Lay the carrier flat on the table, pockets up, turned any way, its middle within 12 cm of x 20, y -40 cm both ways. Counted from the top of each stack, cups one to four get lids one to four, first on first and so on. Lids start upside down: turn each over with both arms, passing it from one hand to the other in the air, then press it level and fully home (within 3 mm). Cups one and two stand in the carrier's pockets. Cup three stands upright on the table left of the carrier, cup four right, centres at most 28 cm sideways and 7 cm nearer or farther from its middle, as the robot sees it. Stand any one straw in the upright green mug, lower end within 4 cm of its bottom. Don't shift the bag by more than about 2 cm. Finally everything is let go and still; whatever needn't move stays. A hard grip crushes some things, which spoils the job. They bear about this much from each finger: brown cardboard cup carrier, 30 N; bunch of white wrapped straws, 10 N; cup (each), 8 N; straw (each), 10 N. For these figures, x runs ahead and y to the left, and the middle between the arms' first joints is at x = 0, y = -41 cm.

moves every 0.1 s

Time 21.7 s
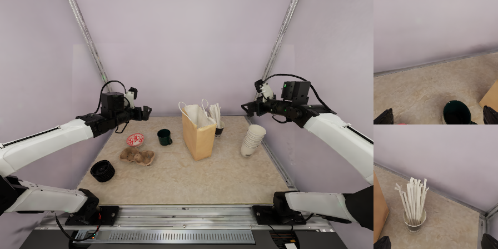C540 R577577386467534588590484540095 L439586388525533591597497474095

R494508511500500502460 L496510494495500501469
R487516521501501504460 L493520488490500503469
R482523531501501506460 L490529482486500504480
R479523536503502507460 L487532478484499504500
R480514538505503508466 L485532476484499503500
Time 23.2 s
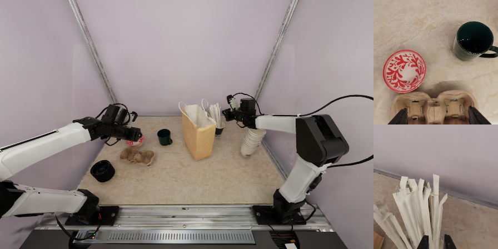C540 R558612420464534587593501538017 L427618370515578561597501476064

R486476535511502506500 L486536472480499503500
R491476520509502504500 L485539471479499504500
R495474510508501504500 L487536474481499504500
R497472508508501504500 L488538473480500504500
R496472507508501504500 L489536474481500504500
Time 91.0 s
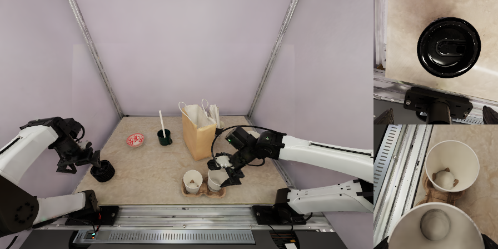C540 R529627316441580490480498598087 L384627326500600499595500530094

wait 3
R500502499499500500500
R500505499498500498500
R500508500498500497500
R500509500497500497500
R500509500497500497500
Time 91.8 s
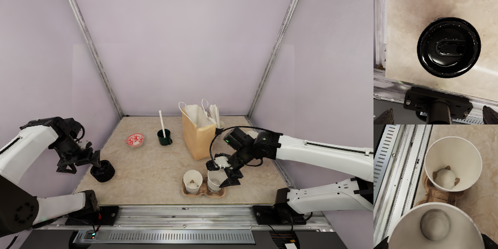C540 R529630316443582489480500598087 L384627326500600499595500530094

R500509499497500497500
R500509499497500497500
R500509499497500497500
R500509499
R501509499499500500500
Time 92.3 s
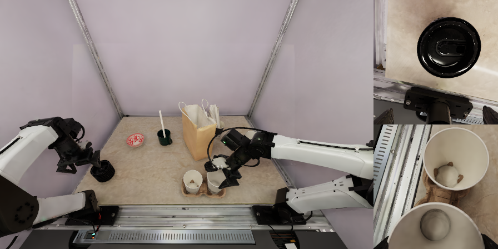C540 R529633316446583487480503598087 L384627326500600499595500530094

R501510499
R501511499
R500507500
R500507500501500502500
R500508500
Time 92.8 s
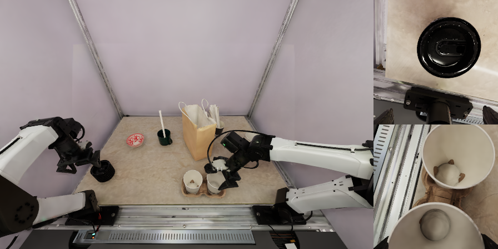C540 R529636316446583487480503598087 L384627326500600499595500530094

R501510499
R500508500501500502500
R499505500
R500503500
hold
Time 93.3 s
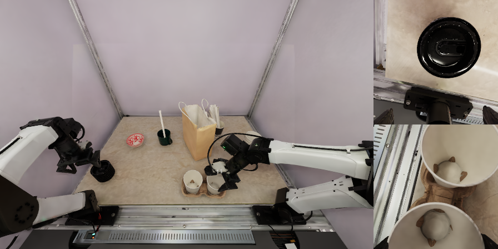C540 R529639316445583487480502598087 L384627326500600499595500530094

hold
hold
hold
hold
hold
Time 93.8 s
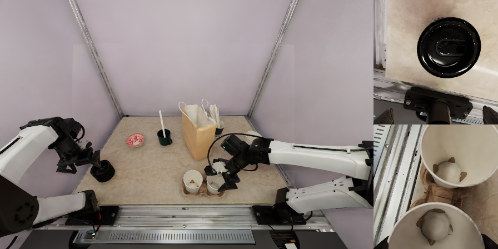C540 R529639316445582488480501598087 L384627326500600499595500530094

hold
hold
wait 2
R500499500500500500508
R500500500500500500508
R500500500500500500506
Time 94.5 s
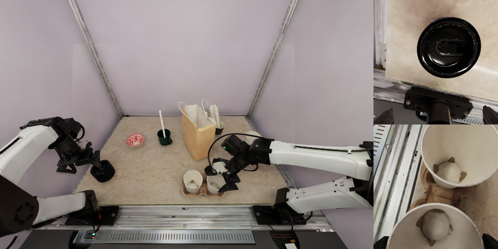C540 R529639316445582488480501598094 L384627326500600499595500530094

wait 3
R500488499
R500476499
R501456501
R502439503
R512449508500508500500
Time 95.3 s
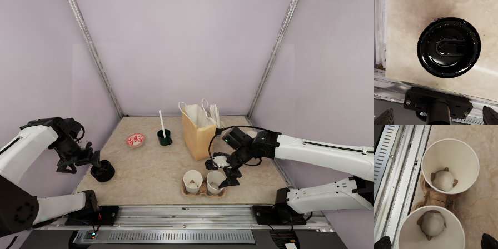C540 R528626317442581490480498598094 L384627326500600499595500530094

R524468510498515498500
R535488514496523496500
R537494519496527496500
R537498522496528496500
R538502523496529495500
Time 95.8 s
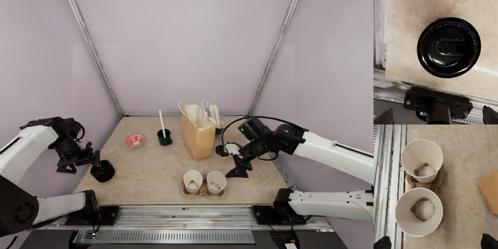C540 R539618324439579505507498600094 L384627326500600499595500530094

R538503523496529495500
R538502523496529496500
R538502523497529496500
R538501523497529497500
R537502523497529497500
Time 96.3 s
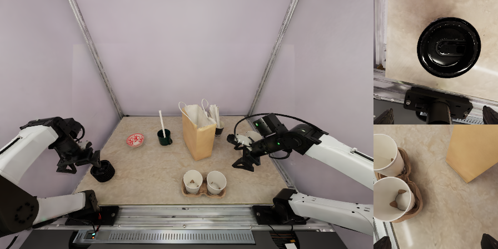C540 R552616333445580525541500591094 L384627326500600499595500530094

R538502523496529497500
R538501523496529497500
R537501523496529497500
R537498524497529497500
R537495525499530498500
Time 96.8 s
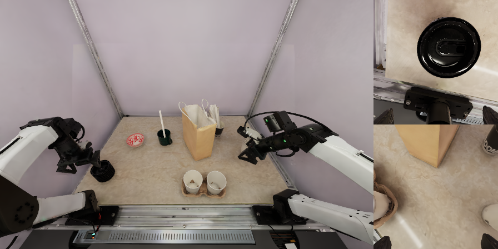C540 R565616342458581540570502571094 L384627326500600499595500530094

R538493526499530498500
R537490527500530498500
R537488529501530498500
R537488530501530498500
R538488531501530499500
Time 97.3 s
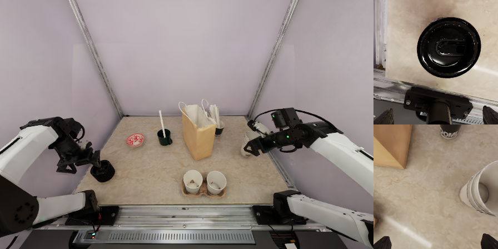C540 R578615349474583549590503543094 L384627326500600499595500530094

R539487532502531499500
R537488533503531498500
R534489532504530498500
R525490526504523498500
R520495525505517498500
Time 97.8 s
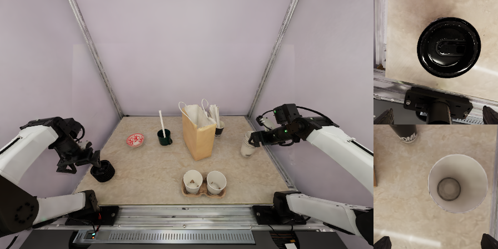C540 R589616356490584553599503513094 L384627326500600499595500530094

R515499523505511498500
R513502523505508498500
R512505521504507498500
R510508517503506497500
R510508515502505497500
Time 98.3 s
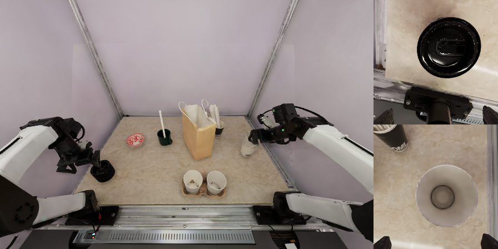C540 R591617361493583555600503507094 L384627326500600499595500530094

R509507514502505497500
R509507515502505498500
R510508514502505498500
R509506512502504498500
R508504510502504497500
